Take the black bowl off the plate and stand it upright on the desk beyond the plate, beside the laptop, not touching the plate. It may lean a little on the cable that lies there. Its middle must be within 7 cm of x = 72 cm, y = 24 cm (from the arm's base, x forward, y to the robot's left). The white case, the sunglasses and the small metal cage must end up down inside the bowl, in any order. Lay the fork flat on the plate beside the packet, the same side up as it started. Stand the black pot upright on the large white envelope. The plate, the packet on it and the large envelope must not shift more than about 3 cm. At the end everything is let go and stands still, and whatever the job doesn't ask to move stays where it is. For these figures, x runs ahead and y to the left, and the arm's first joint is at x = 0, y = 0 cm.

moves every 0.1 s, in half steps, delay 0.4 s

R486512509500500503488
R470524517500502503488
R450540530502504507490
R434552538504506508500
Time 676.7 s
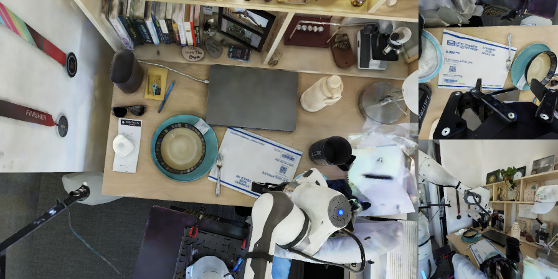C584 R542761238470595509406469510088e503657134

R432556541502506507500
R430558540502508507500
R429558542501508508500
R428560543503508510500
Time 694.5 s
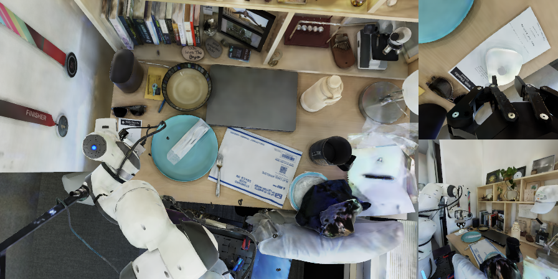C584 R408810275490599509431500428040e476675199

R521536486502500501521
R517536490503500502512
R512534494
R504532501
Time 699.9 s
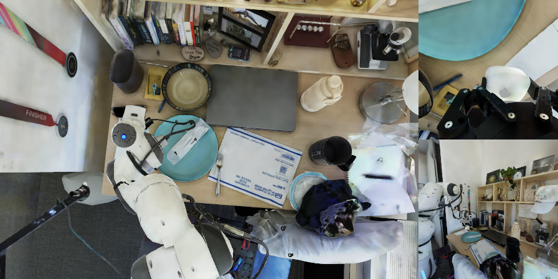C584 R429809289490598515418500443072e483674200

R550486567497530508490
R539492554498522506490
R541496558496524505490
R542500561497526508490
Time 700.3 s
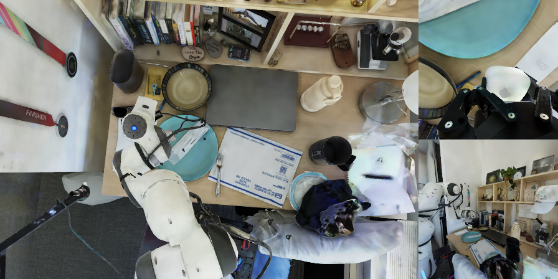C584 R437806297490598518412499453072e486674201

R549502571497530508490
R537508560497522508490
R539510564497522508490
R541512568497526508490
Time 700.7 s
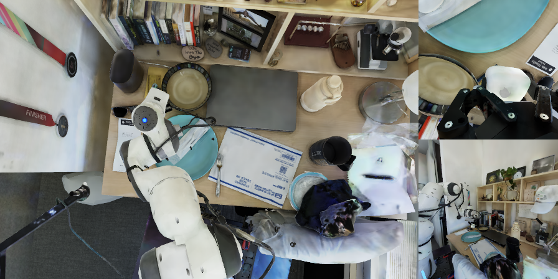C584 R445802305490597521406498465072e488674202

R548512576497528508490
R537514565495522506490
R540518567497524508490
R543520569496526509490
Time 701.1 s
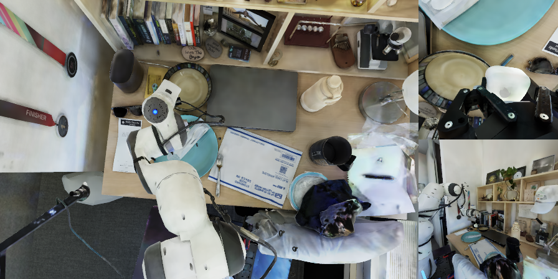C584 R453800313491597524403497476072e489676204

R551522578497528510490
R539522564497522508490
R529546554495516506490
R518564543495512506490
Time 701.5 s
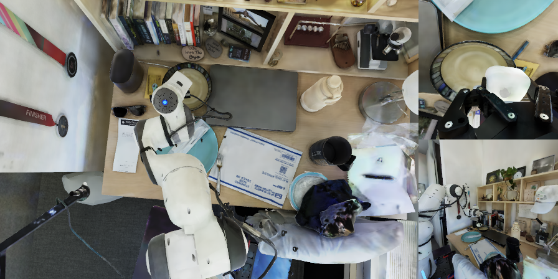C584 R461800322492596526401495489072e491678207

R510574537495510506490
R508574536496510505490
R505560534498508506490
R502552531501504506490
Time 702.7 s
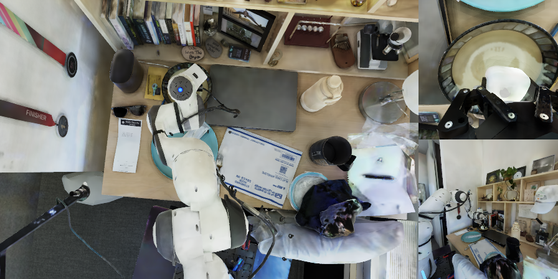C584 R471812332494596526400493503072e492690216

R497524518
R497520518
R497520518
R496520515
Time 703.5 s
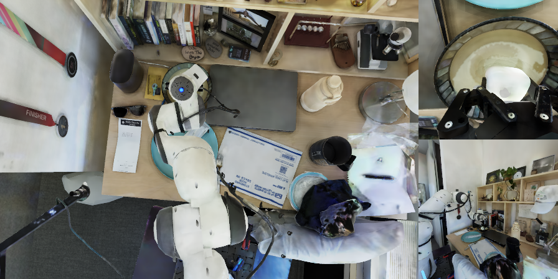C584 R472815333493596526400492504072e492692218

R496496499
R497494498
R499496494
R500496493
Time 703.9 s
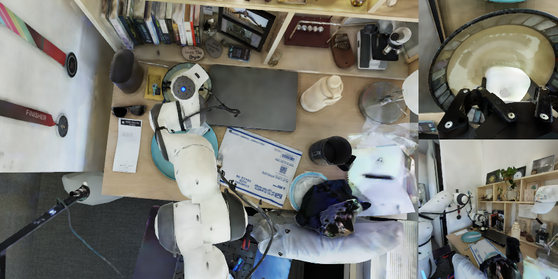C584 R472818335492596526401491504072e492695220

R502498494
R502498494
R502498494
R500498493
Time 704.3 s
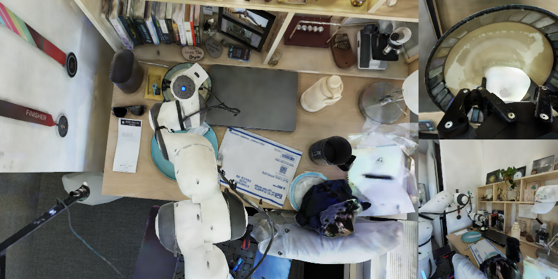C584 R471818335492596527401490504072e492695220

R500498493
R500498493
R500498493
R500498493
R501496496
R501496496
R500498497
R501498498
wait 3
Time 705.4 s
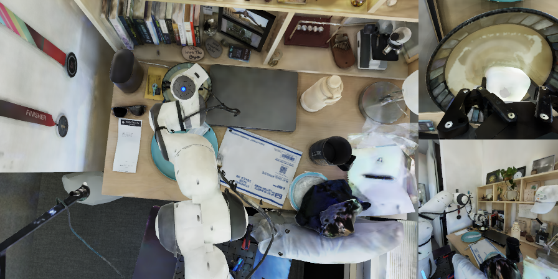C584 R471817335492596527401490504072e493694220

R500500500500502500517
R501498498500502500517
R502478494500502500517
R504458488500502500510
R493432472498510503500
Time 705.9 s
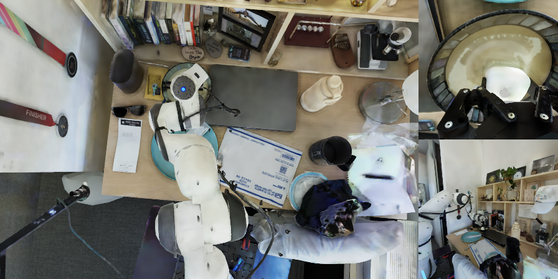C584 R471817335492596527401490504072e493694219

R481412458494518505500
R458428446490532510500
R434450441488542513500
R421478441486550515500
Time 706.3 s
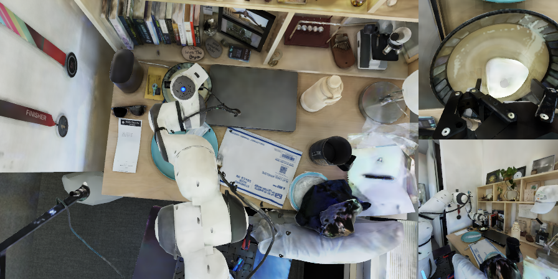C584 R471814335491596527401490504089e492692218

R419496445485552514500
R425504449486554512500
R429504455486556512500
R429500457488556513500
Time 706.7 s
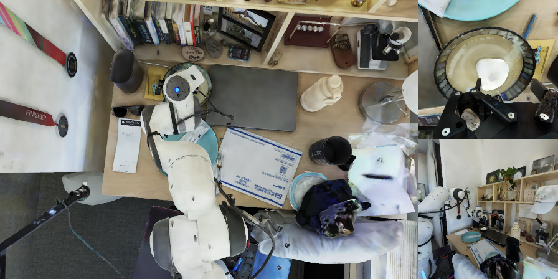C584 R465804329489596525403485518089e491685212

R429498457488556513500
R428496459486556515500
R428494459486556515500
R430496460486556515500
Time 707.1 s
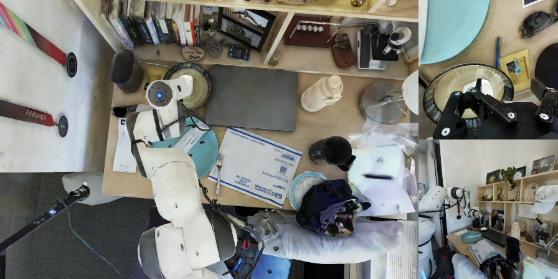C584 R451804321487597521412479543089e484682209

R430496460488556513500
R432506464488556513500
R434514468488556513500
R440528477486556515500
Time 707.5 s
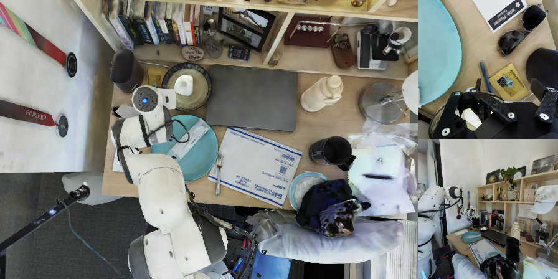C584 R439804315484597519429476566089e479681206

R445536487488554513500
R463534500491542508500
R471542509494536508500
R474544518495532506500
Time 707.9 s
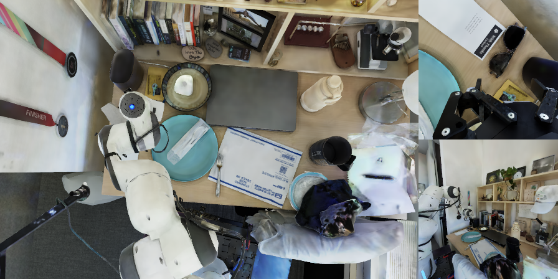C584 R428804308481597517450476583089e475680204

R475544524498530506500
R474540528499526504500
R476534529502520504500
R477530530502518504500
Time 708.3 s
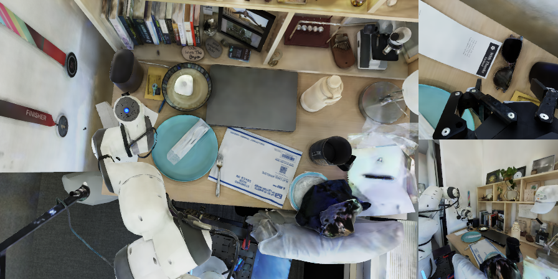C584 R422808304479597515469479593089e472681204

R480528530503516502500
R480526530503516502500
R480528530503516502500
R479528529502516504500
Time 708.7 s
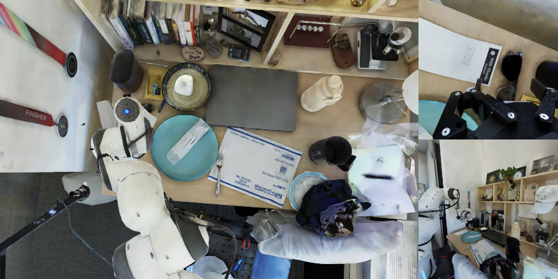C584 R420812304478597514480482596089e470684205

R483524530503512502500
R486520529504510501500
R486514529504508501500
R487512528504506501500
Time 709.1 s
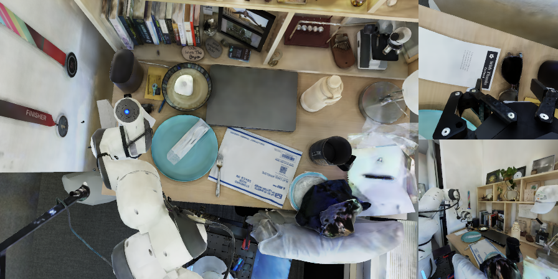C584 R419814304477596514485482597089e469685206

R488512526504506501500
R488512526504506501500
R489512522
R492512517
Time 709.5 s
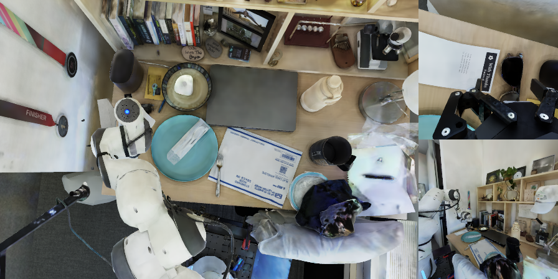C584 R418815304477596514488483598089e469686207

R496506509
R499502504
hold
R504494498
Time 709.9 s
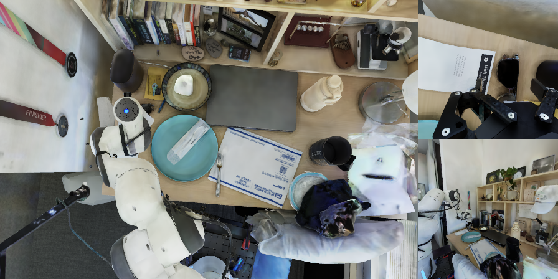C584 R417816307477596516490481598089e468688208

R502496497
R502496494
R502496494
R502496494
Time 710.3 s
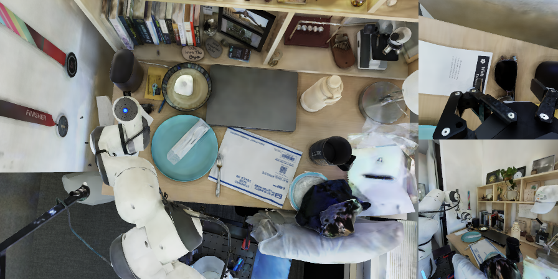C584 R416817308477596517491480598089e467689209

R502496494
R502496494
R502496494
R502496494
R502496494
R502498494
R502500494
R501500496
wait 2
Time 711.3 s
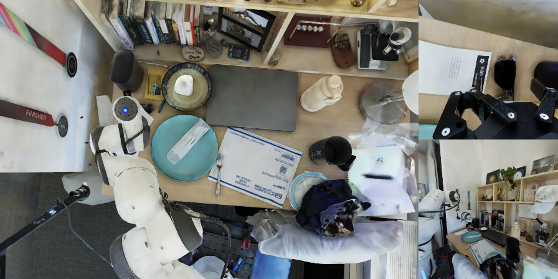C584 R416817308477596517491480598089e467689208

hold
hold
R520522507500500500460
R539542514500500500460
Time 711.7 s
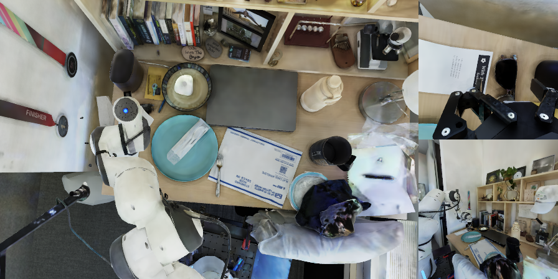C584 R417817308477596517491481598089e467689208

R542544517500500500460
R530536517501500498460
R510524517503500500460
R494514515504498501460
R489510514504498501460
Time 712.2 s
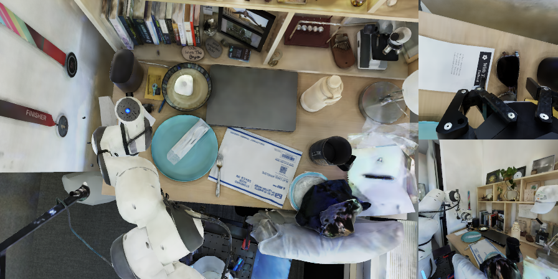C584 R419818307477596516491482598071e468689209

R492510514504498501460
R494510515504498501460
R494492515504498501460
R492476514
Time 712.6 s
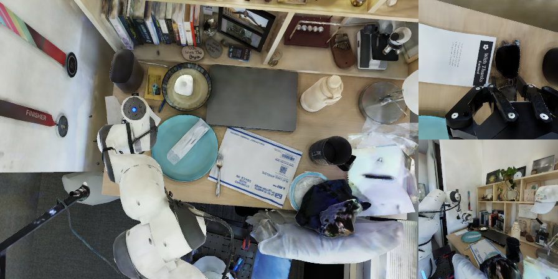C584 R423821307478596515492483598042e469690210

R496442515
R500410513502502501490
R529404511497510500490
R557412510493520500490
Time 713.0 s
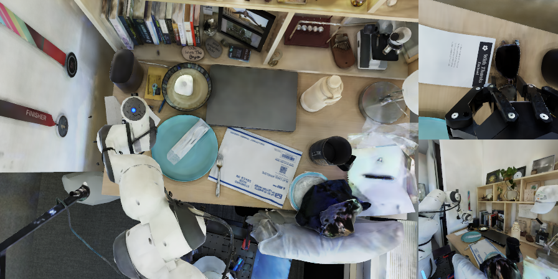C584 R422821308478596516491482598042e469689210

R575432506490524497490
R591458505487528498490
R596478504486532499490
R596488504486532499490
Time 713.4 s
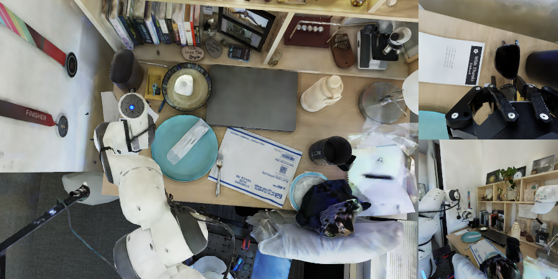C584 R422811312476595519493479598042e470686208

R598490506486534502490
R595490506486534502490
R591486505486534502490
R591484508486534502490
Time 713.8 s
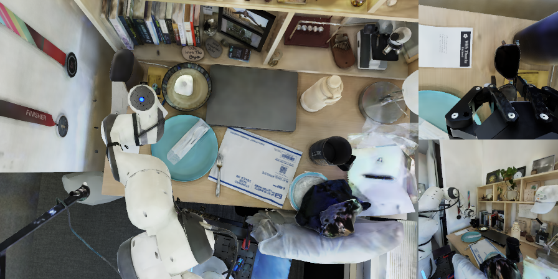C584 R434804315479596519506482598042e474683206

R590482510486536502490
R588482513488534503490
R578496513488530503490
R563508512490526503490
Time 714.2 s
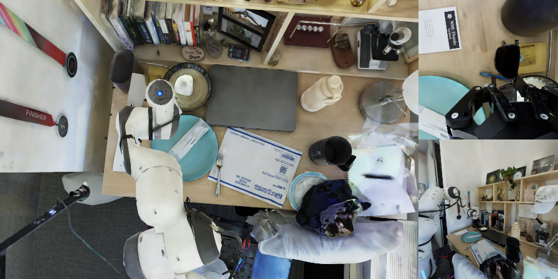C584 R449804318482597518522486597042e477682207

R550516510490522503490
R539522511492518501490
R526520509492512501490
R514522511494508501490
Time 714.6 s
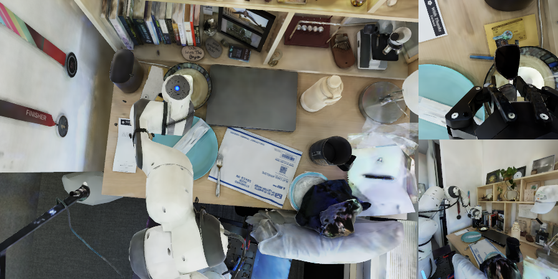C584 R462804320483597517536490593042e480682208

R507522510494506501490
R506522509494506501490
R504522511494504501490
R504522511
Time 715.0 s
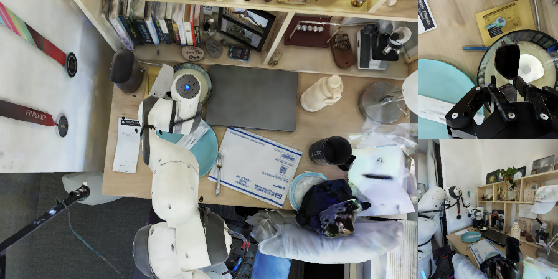C584 R468806321484597516543492590042e482683209

R506522512
R504518511
R503512512
R502506511
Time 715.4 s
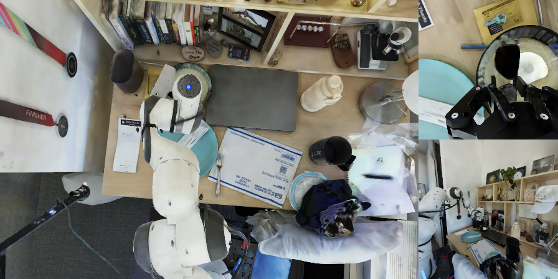C584 R469809321484598515544493590042e482685211

R500506510
R501506508
R501506508
R500506507
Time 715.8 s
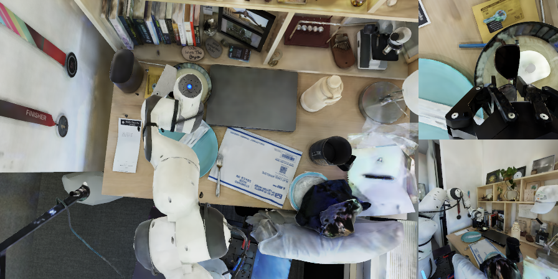C584 R469811321484598515544494590042e482686212

R499506504
R497504500
R497504498
R498504496
R498504496
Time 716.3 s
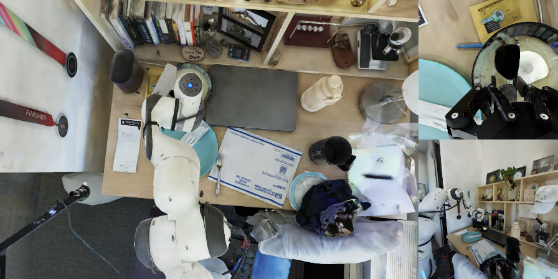C584 R470811322484598515544494589042e482687212

R498504496
R498502496500500500515
R498500496500500500515
R498480496500500500515
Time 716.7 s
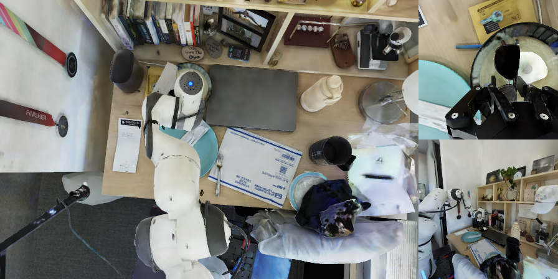C584 R470811323484598514545495589042e482687213

R501458498501500498508
R528426506506506502500
R554402511509512504500
R584408511511518508500
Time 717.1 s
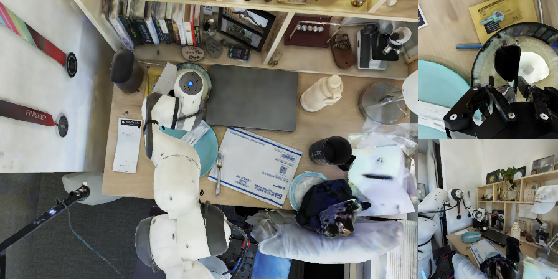C584 R469812322483598514545495589052e482687213

R602426506512522511500
R610448500512522511500
R580466493510514507500
R575470496512512507500
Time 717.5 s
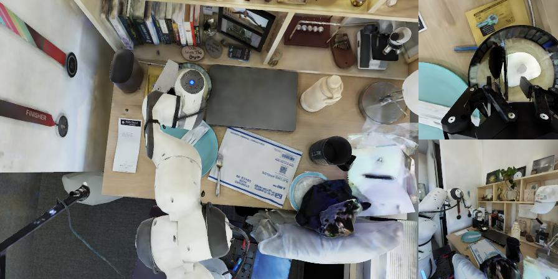C584 R471807325483597516548494588057e483686212

R573470502515514506500
R584466508518518506500
R568468503516514505500
R573466502516514505500
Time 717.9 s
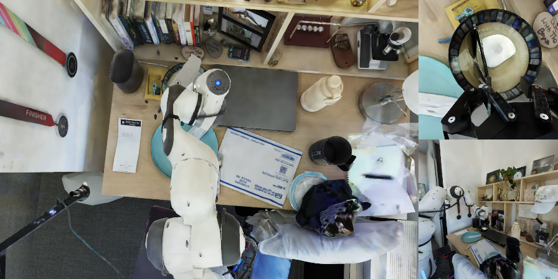C584 R486802327479595521558495581057e490683211

R578464503518514506500
R590462507518518506500
R573464502515514504500
R576464502515514504500
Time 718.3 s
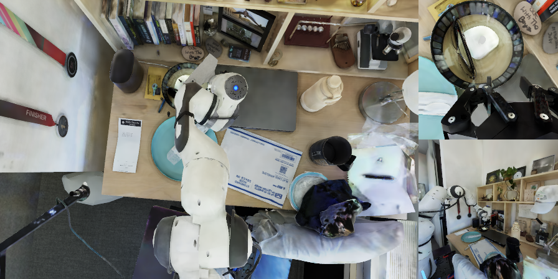C584 R497801329477593527566494575057e494683211

R578464506516516505500
R589464511518518506500
R572466507516514502500
R578466509516514502500
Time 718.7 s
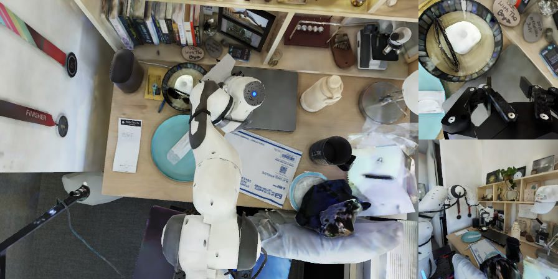C584 R508799331476591534573494568057e498682211

R581464515518516503500
R591464518519520504500
R575468516516514502500
R582472517514516501500
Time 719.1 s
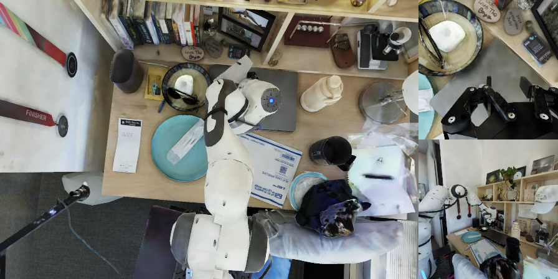C584 R519798332475588540579494561057e503682211

R586474519516516502500
R596474524518520503500
R579480521514516501500
R584486525513516500500
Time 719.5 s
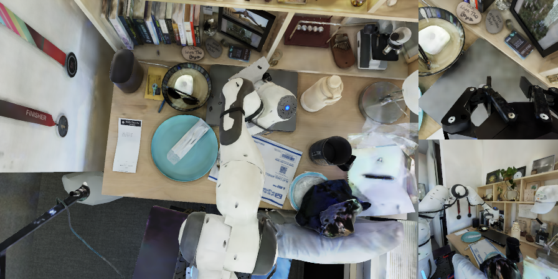C584 R529795334475584548585495553057e508683210

R587488530514518501500
R595490536516522502500
R580492530514518501500
R579500534513518500500
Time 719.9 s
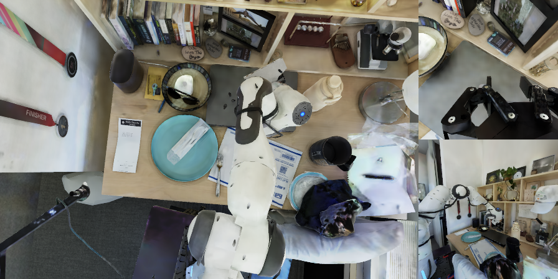C584 R540793336476580554589497545057e513684210

R571504538513518500500
R566506542513518500500
R563506539511516498500
R555504533511512496500
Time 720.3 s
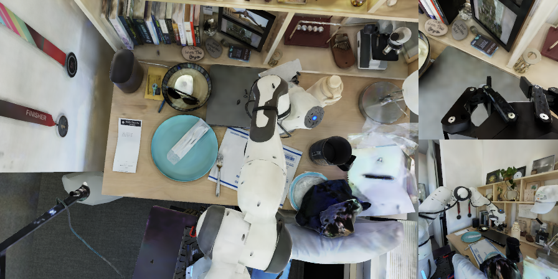C584 R551793339477577560593499536057e517687212

R547502530509510494500
R540500527509510494500
R535500523508510493500
R532500521508508493500
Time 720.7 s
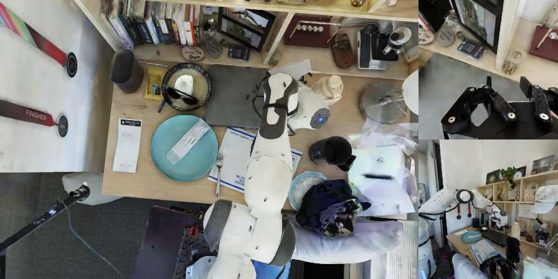C584 R558796344479573565596502529057e521692214

R531498518505508494500
R532498517505508494500
R534498518505508494500
R529496514505508494500
